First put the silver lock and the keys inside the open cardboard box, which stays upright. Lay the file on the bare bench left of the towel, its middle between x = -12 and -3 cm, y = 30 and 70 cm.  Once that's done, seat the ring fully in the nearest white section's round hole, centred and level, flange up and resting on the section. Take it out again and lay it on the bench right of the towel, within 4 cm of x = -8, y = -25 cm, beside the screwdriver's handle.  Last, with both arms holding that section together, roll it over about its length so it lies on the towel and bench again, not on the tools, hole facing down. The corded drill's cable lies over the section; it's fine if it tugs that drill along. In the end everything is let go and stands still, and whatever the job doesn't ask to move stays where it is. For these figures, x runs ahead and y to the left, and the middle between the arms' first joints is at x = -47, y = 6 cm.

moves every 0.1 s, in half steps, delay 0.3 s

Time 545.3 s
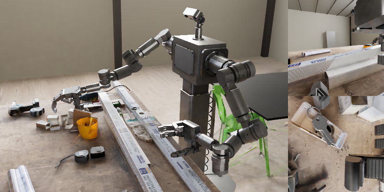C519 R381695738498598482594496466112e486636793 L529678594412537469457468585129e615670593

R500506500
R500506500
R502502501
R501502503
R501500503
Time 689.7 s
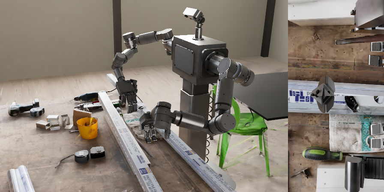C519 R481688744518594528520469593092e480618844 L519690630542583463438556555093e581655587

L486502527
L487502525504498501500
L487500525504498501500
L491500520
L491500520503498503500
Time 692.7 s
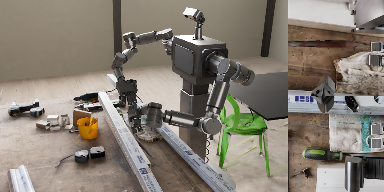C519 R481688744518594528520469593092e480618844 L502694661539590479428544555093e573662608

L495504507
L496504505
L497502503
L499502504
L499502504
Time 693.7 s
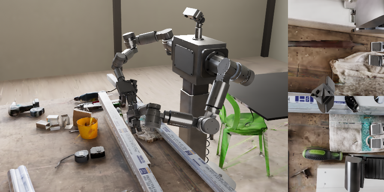C519 R481688744518594528520469593092e480618844 L501695664539590479429544555093e572662610

L497504503
L499502504
L498502506
L497502503
hold
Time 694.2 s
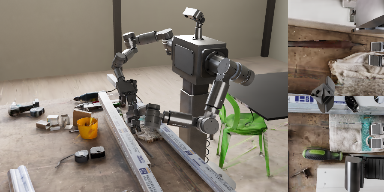C519 R481688744518594528520469593092e480618844 L500696665539590479429544555093e572662610

hold
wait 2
L494506500
L487512500503500499500
L492510499
L498506499
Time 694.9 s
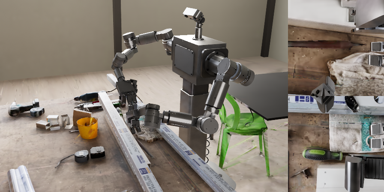C519 R481688744518594528520469593092e480618844 L499697665539590479429544555093e572662611

L500506500
L502506501
L506504489
L507502479
L505502485
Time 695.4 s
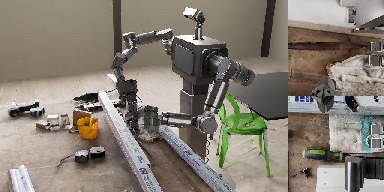C519 R481688744518594528520469593092e480618844 L498699665539590479429544555093e571662612

L507500486
L508500482
L506502483
L505502485
L507500486
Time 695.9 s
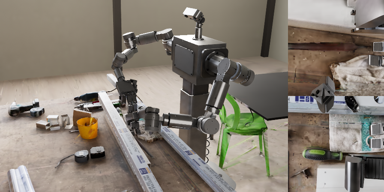C519 R481688744518594528520469593092e480618844 L499699662539590480429543555095e572662610

L507500486
L506502489
L504502489
L504500489
L503500491
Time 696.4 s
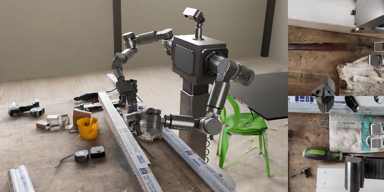C519 R481688744518594528520469593092e480618844 L501699658539590480429543555096e574663608

L505500493
L505500493
L503502492
L502502494
L502500494
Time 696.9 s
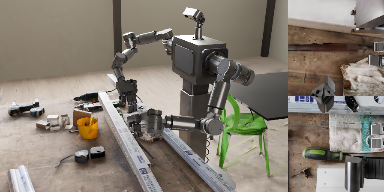C519 R481688744518594528520469593092e480618844 L502699656539590480429543555095e575663606

L502500494
L504502495
L504500495
L501500496
L501500496
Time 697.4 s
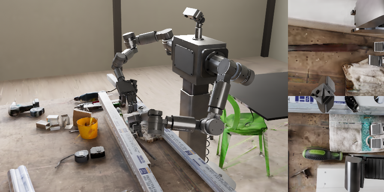C519 R481688744518594528520469593092e480618844 L502699654539590480429543555096e575663605

L502500494
L502500494
L504502495
L504502495
L501500496
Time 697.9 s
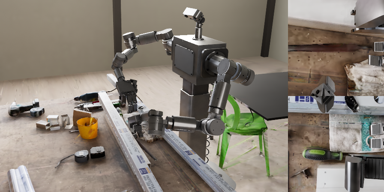C519 R481688744518594528520469593092e480618844 L503699653539590480429543555096e576663605

L501500496
hold
hold
hold
hold
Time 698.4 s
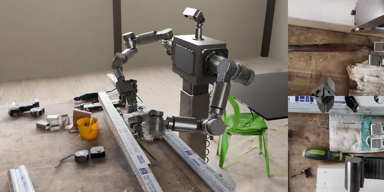C519 R481688744518594528520469593092e480618844 L503699652539590480429543555095e577663604

L506500489
L512500479
L512502479
L512502479
L513502475
L512500479
L512500479
L513502475
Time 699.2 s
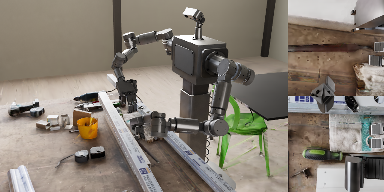C519 R481688744518594528520469593092e480618844 L506699647539590480429543555096e579663601

L512502479
L512500479
L513500475
L514502479
L514500479
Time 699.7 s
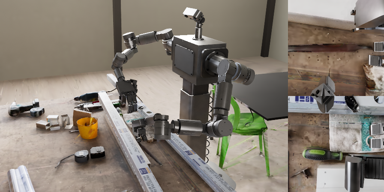C519 R481688744518594528520469593092e480618844 L509699641539590480428543555096e582663597

L512500477
L512502479
L512500479
L512500477
L512502479
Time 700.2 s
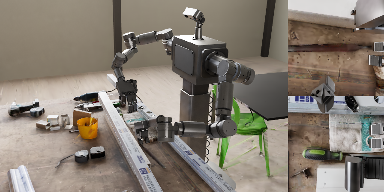C519 R481688744518594528520469593092e480618844 L512699635539590480428543555096e585662594

L511502481
L510500482
L510500484
L507500486
L505500491
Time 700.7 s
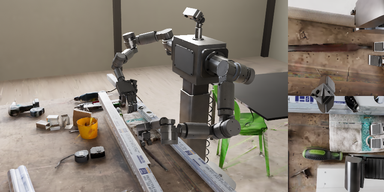C519 R481688744518594528520469593092e480618844 L515699630538590480428543555096e588662591

L501488498
L499478504
L497480503
L497480503
L496474505
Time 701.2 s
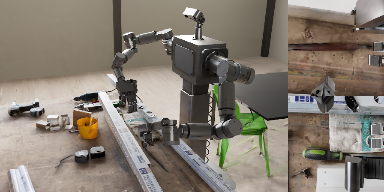C519 R481688744518594528520469593092e480618844 L516699627539590480429543555095e589662590

L497480503
L499492502
hold
hold
hold
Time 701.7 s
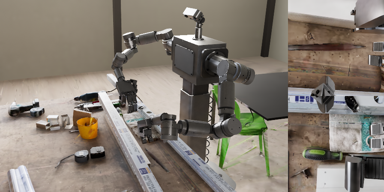C519 R481688744518594528520469593092e480618844 L516693628539590480429543555095e588660589

R500502494497500501500 L509498493499494502500
R502506488495498502500 L519496488499486502500
R501504485492498504500 L523498483499482502500
R501506485492498504500 L523498483499482504500
R501504492 L514498490499490502500
R501504490497498501491 L516498491501490503495
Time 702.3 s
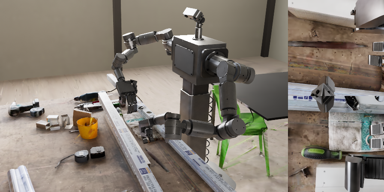C519 R481689743517595526520471593092e480618843 L518692627539590482425543550095e592661587

R500504487495498502492 L520496486501486503495
R501506485495496502505 L525498483499484502500
R501506485495496502500 L524498485499482502500
R501504490 L516500491499490502500
R501504492495498502496 L514500490499490502500
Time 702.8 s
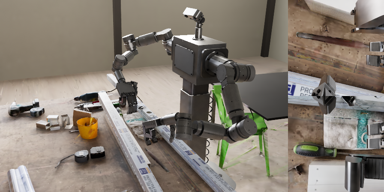C519 R481690740514597522519476595081e481621842 L523691623539591487418541540087e604663585

R500506487494498504500 L520496486499484502500
R503506486495498502500 L524498485499484502500
R503506486495498502500 L524498485501484503500
R501504492 L516500491502490501500
R501504490495498502495 L516498491499490502495
